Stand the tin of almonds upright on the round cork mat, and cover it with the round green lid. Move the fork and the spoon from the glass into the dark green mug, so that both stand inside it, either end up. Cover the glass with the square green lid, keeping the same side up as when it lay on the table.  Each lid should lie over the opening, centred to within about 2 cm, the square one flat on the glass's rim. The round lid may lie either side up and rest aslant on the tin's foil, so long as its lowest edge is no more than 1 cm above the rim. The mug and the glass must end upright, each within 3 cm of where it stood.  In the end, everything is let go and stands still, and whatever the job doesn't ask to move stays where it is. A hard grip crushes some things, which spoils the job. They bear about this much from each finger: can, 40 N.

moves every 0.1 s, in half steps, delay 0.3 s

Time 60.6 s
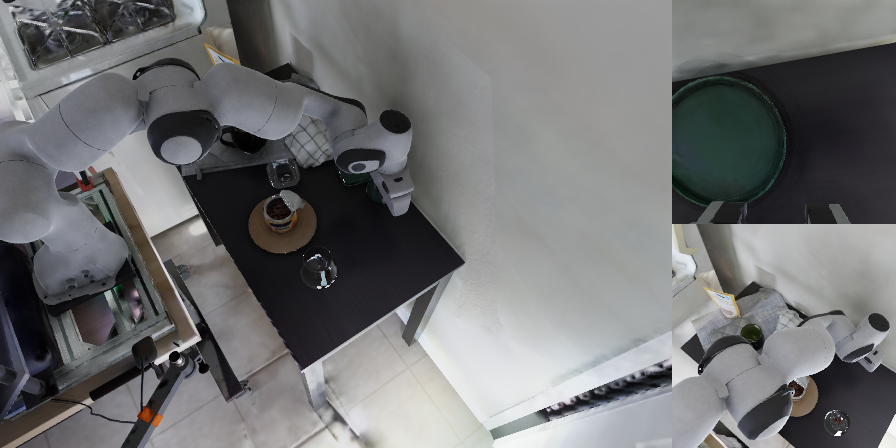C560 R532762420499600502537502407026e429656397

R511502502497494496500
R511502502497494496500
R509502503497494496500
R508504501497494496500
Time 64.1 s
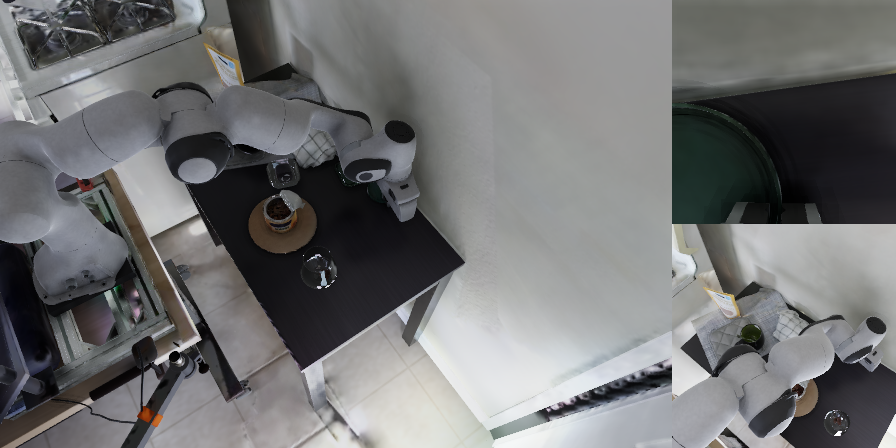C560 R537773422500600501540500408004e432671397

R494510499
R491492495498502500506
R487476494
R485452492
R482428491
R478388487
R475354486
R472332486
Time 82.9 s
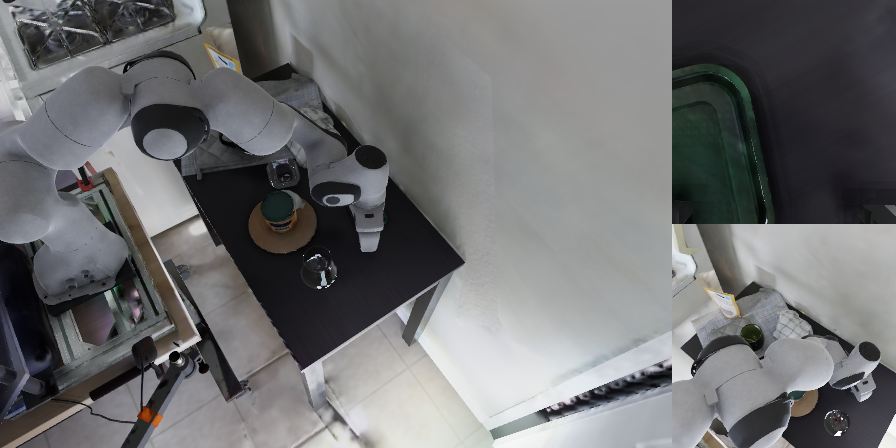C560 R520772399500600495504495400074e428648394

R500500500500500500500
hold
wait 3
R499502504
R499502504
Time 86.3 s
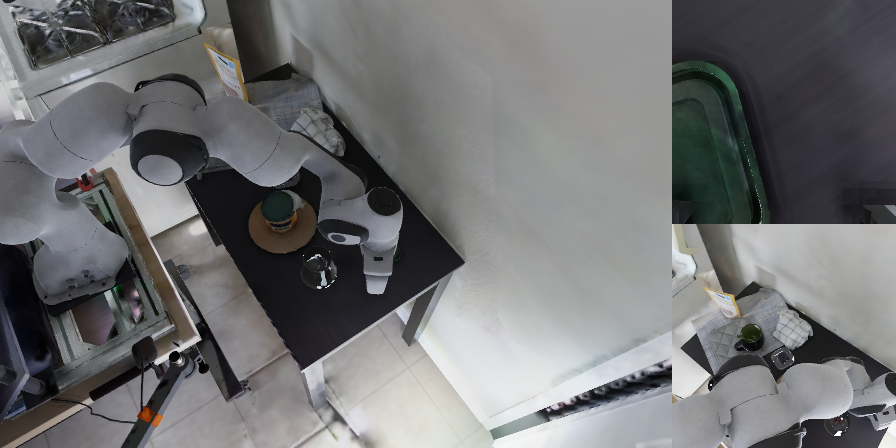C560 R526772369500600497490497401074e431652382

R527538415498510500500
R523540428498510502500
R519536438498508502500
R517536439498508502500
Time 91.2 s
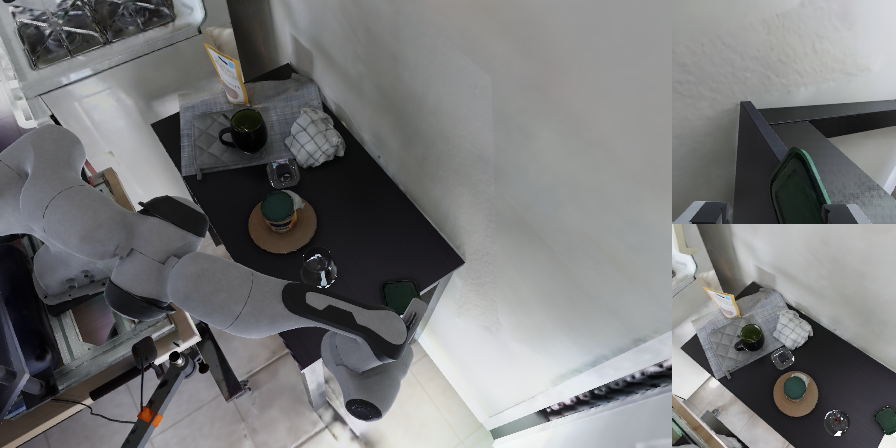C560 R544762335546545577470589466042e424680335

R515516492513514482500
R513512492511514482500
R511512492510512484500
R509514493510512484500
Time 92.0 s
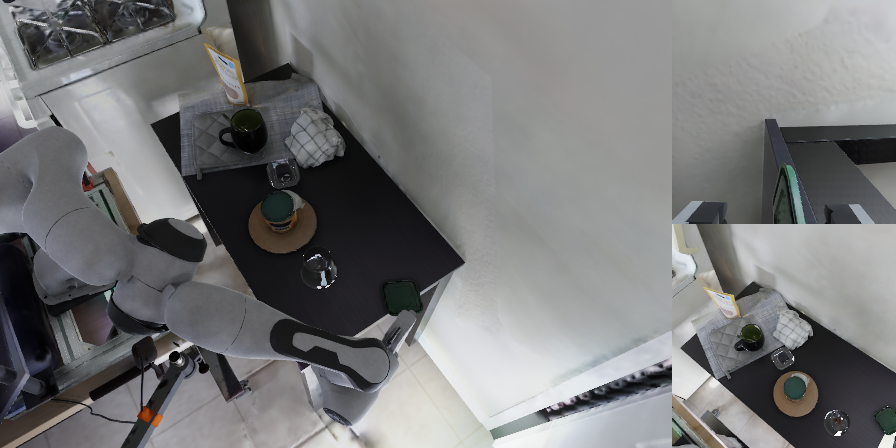C560 R544769336561520576486598486043e421691331

R508498489503506495500
R508496489501506496500e506506509
R508496489501504496500e506504509
R505500491
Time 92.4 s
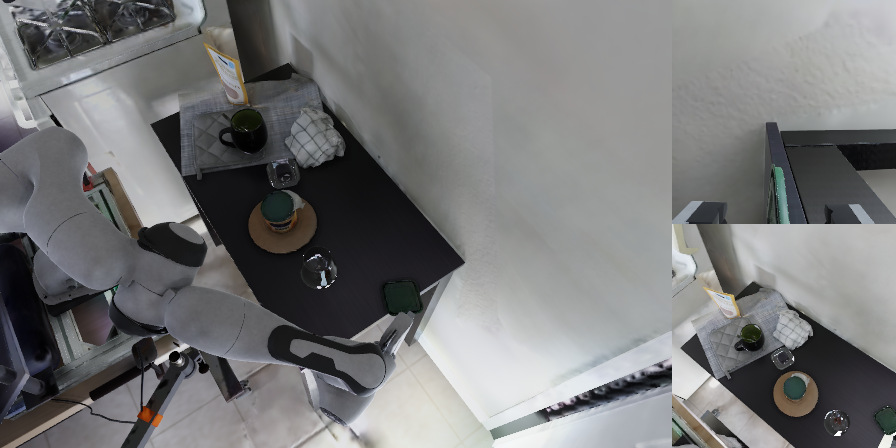C560 R544771337564516575489599489043e420694331

hold
R503500504
R503502506
R501504504
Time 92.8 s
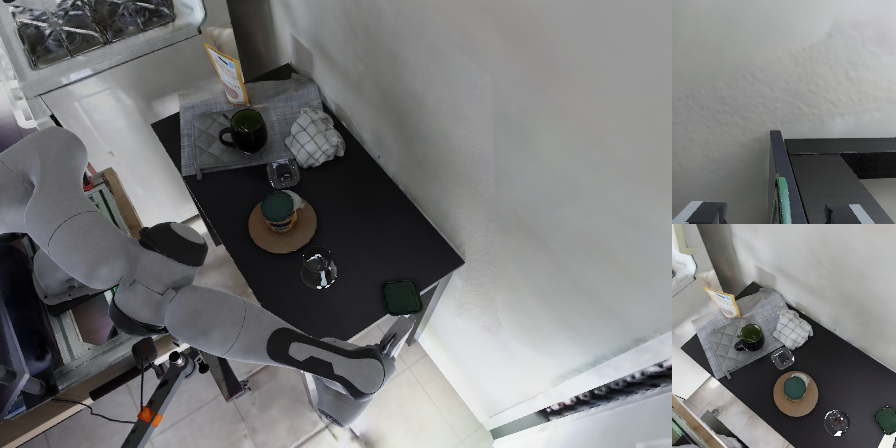C560 R545771335566514574490599490043e420694332

hold
hold
R497500496
hold
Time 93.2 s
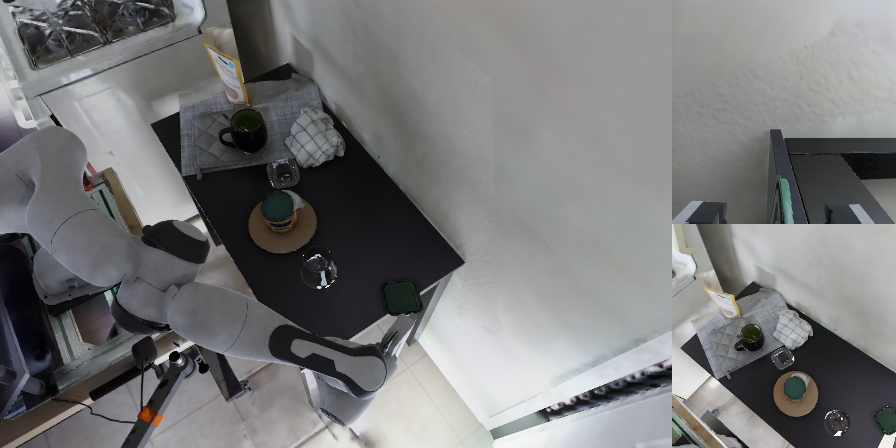C560 R546771336566514574491599489043e421695333

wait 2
R506500509
R511500520
R517500532
R523502541
R525502543
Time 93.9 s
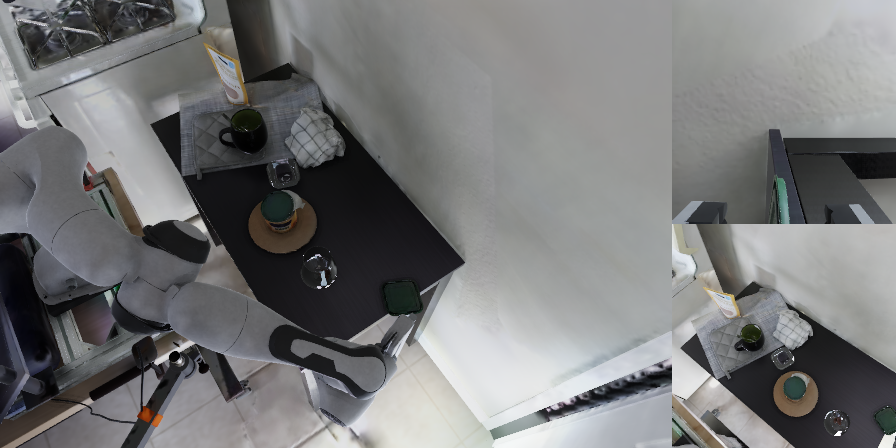C560 R545771336566514574491599489043e421695333

R526504536
R523506529
R522506521
R519504515
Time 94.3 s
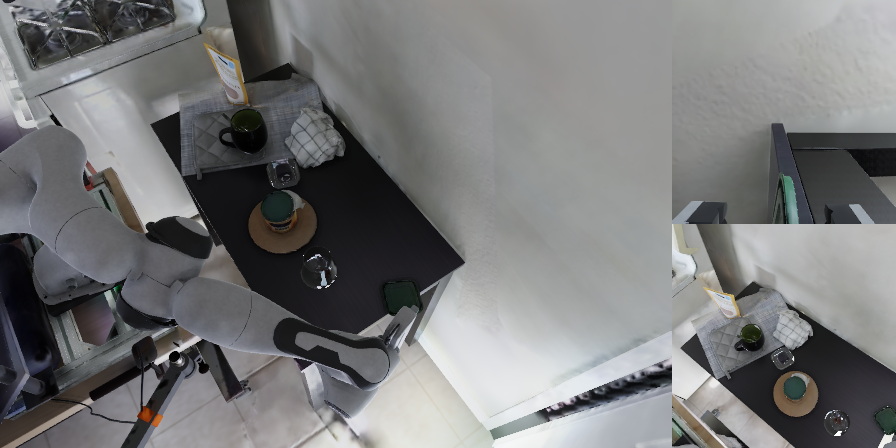C560 R547771341564513575491599490043e422695335

R519504515
R519504515e512504524
R516504514e512504522
R512504510
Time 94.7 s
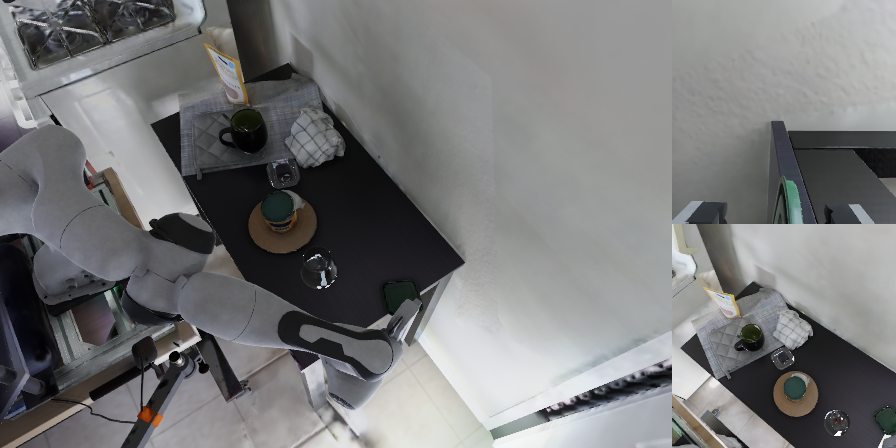C560 R549771345564513576491599490043e423697338

R507502509
R504500501
hold
hold
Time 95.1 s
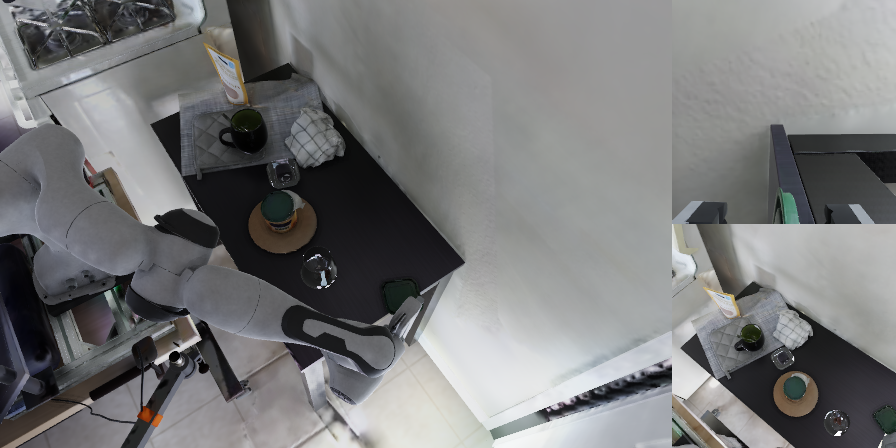C560 R551772346566513574491599491043e424697340

hold
R500500502500500502495
R503500504500500500495
R502500502500500500493
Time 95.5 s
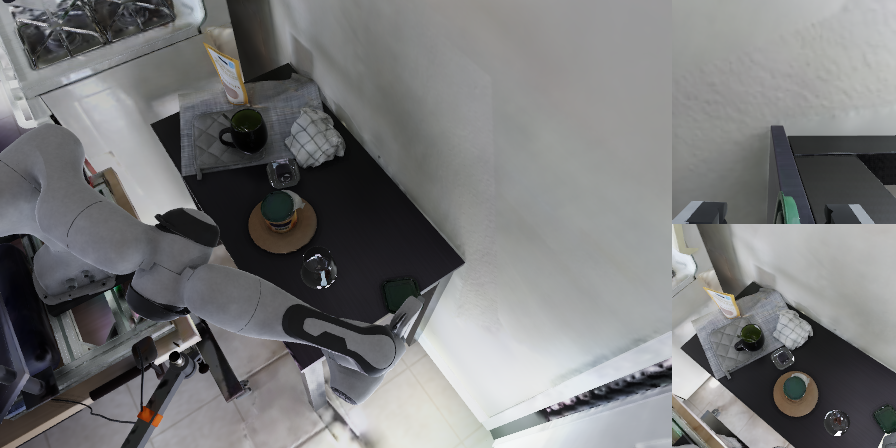C560 R551771346566514574491599490043e425697341

R502500502500500500493
R500500500500502500493
R500502498500502502493
R500502498500502500493
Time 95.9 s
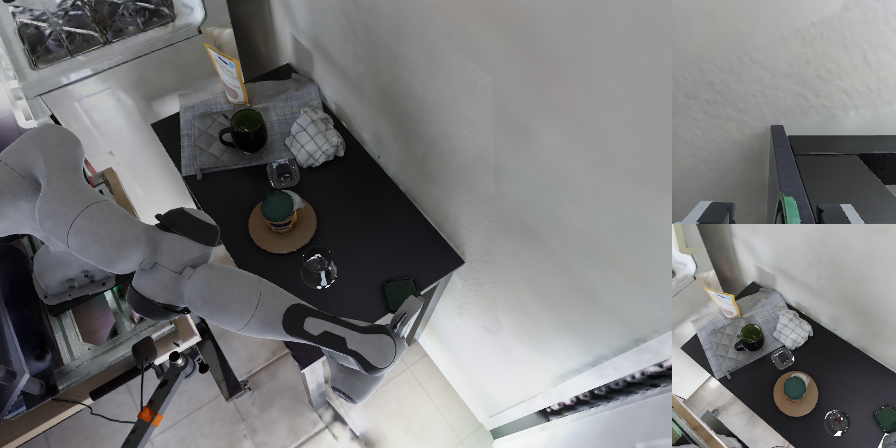C560 R551771347565514574491599490029e425697341

R498502498500500500493
R500502500500500500495
R500502500500500500493
R500502500500500500495
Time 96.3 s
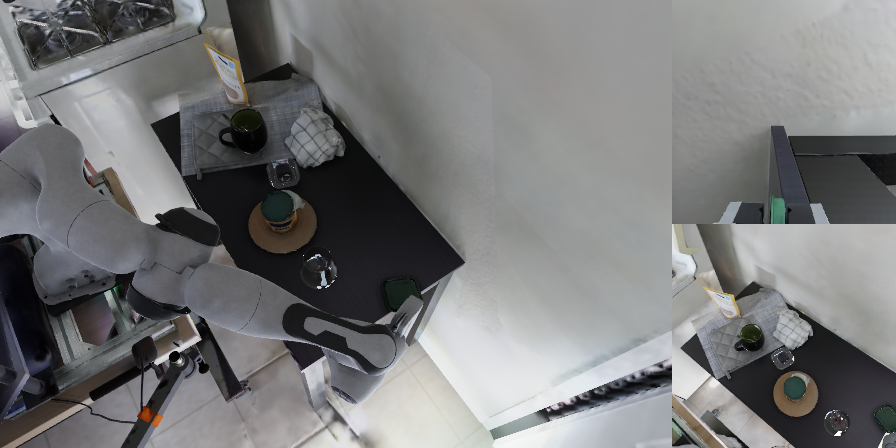C560 R552771347566514574491599490015e425697341

R500502500498500500495
R500500500498500500495
R498502498498500500506
R497502496
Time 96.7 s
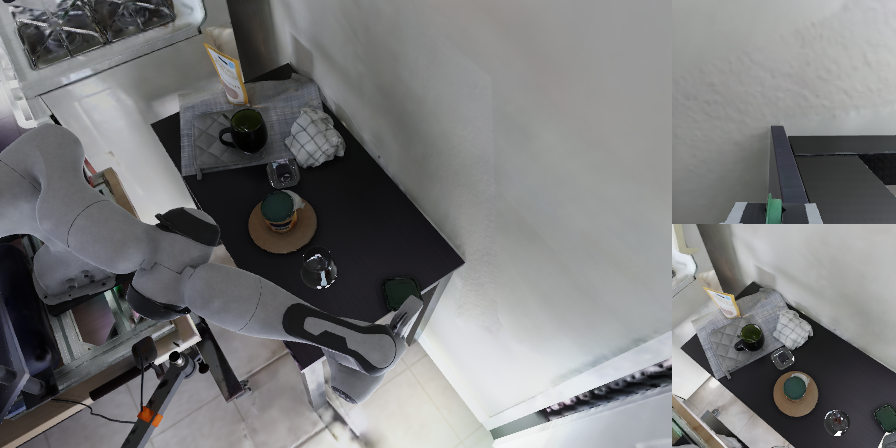C560 R552771347566514574491599490006e425698341

R497502496
R497502496
R497502496
R497502496
R497502496
R497502496
R497502496
R497502496
R497502496
R498502498
R496502499
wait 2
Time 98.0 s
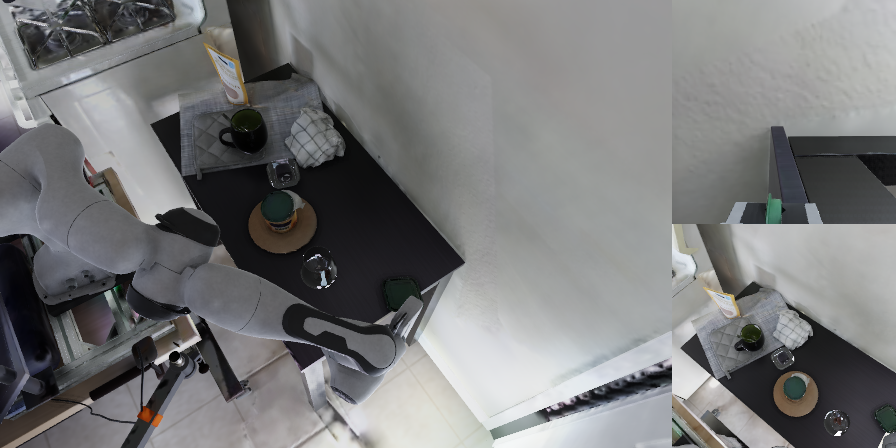C560 R552771346566514574491599490006e425697341

hold
R496502503
R500476498498500502500
R501450496496500503500
R501408494495490505500
R500370498495478505500
R492346511495462507500
R481336523497450509500
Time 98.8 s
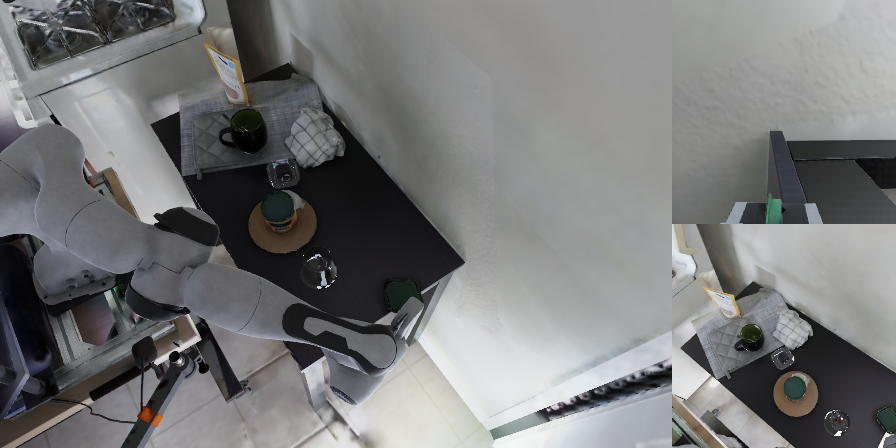C560 R552770345567516573489599488006e425695340

R467364538499444508500
R459396547501442508500
R451430560501442508500
R450450569503442506500
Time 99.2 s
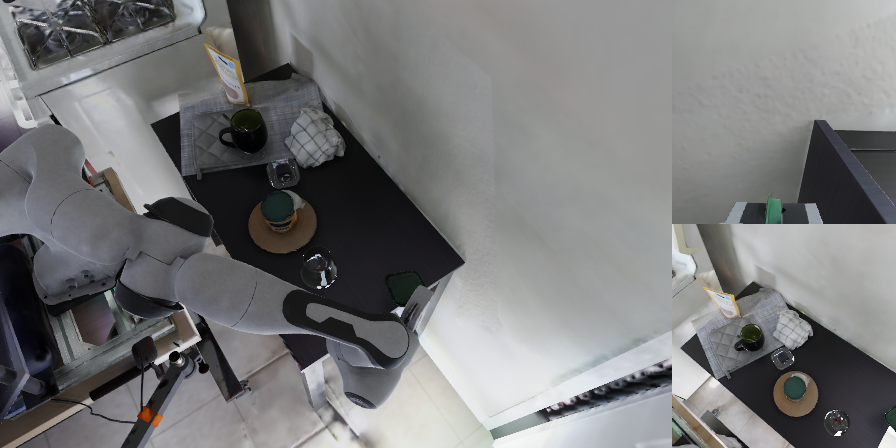C560 R552750344554520582492598482006e425683337

R447460573503442506500
R447462573501442504500
R440468566501442504500
R433472561501442504500
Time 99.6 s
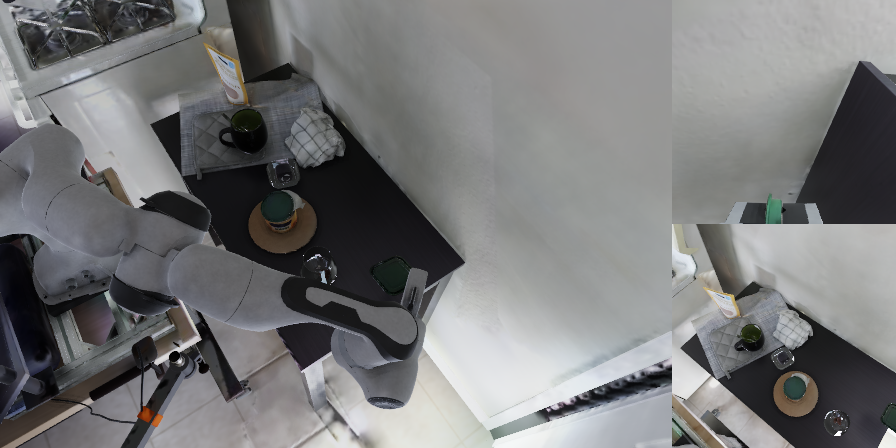C560 R544739351528521594495598479006e426679338

R425480550503454504500
R444488533503470504500
R434490529505476503500
R415484528507476503500
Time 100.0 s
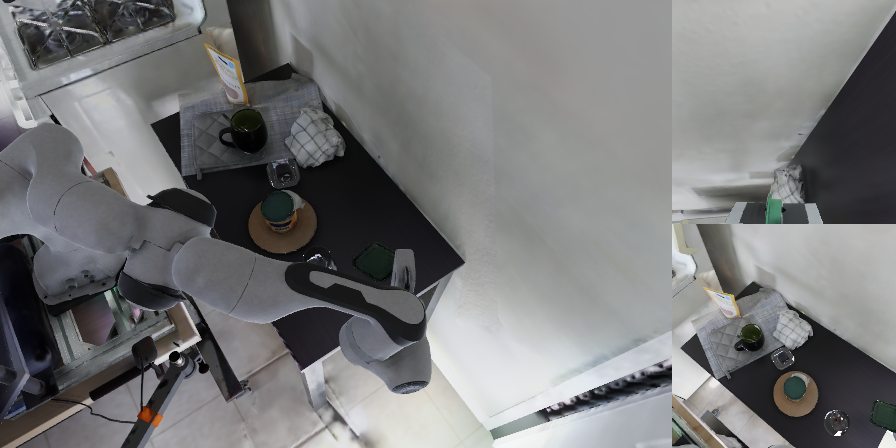C560 R535735359504521598500598479006e427681341

R421478525507478503500
R408474521507478503500
R400474518507478503500
R388478520509476503500
